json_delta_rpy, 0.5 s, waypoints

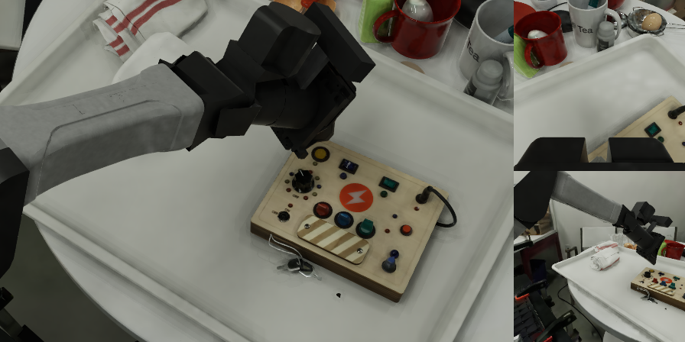R 616 -151 73, 69 -32 -64, -42 -91 0, 0. Camera 169 -383 817, 41 31 -86, 60 -80 0

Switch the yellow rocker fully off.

{"arm": {"position": {"x": -5.9, "y": -0.1, "z": -25.5}, "rotation": {"roll": 1.2, "pitch": 2.6, "yaw": -0.3}}}
